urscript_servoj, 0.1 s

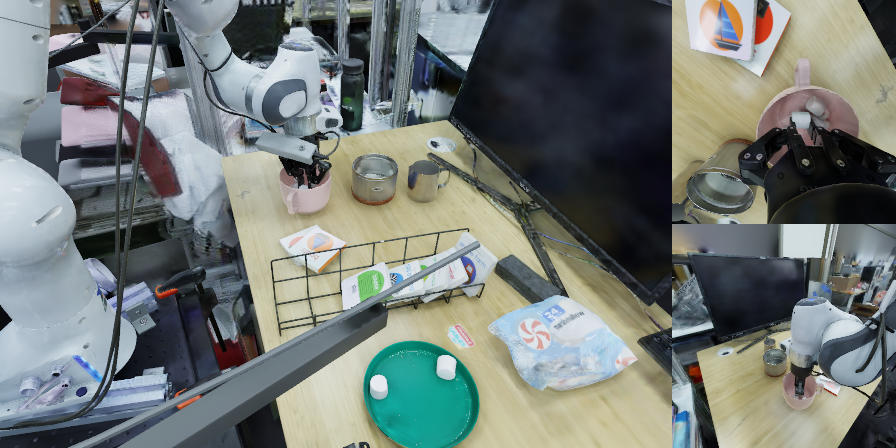R joints 31 27 -3 -124 3 152 -11, 499 262 47, 0 0 -100, -59 81 0, 25. Camera 202 -527 667, 33 68 -66, 90 -43 0
servoj([0.5442, 0.4799, -0.0530, -2.1642, 0.0569, 2.6573, -0.2004])
rq_move(181)

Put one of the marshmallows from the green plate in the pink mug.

servoj([0.5440, 0.4737, -0.0534, -2.1718, 0.0567, 2.6585, -0.2007])
rq_move(149)
